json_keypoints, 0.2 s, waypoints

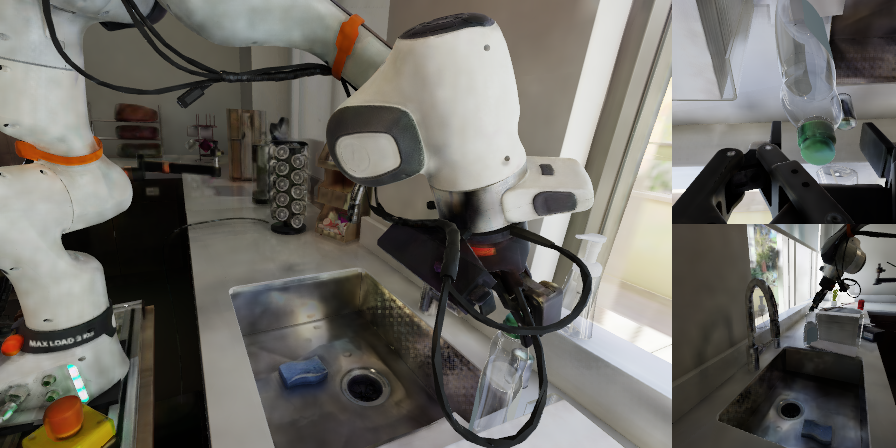R 529 -412 223, 46 -4 -89, 10 99 1, 61. Camera 169 -626 455, 44 84 -31, 89 -45 6
{"arm": {"points": [474.9, -407.1, 329.8, 525.3, -452.5, 222.8, 533.6, -371.6, 223.3]}}

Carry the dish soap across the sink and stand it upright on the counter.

{"arm": {"points": [479.3, -407.1, 328.3, 530.1, -454.4, 222.2, 540.1, -373.4, 222.3]}}
